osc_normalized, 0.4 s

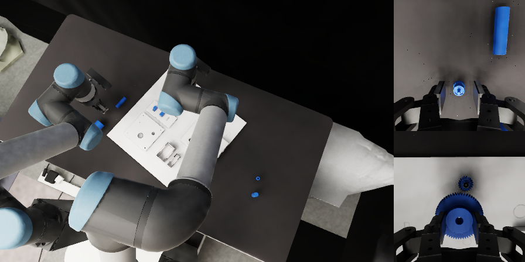R 632 -40 73, 0 0 -100, -30 -95 0, 30. L 470 259 26, 0 -1 -100, -29 -96 0, 33. Camera 269 -231 1130, 22 9 -97, 39 -92 0

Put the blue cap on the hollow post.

[0.000, 0.000, 0.000, 0.000, 0.000, 0.000, 1.00, 0.000, 0.000, 0.000, 0.000, 0.000, 0.000, 0.22]
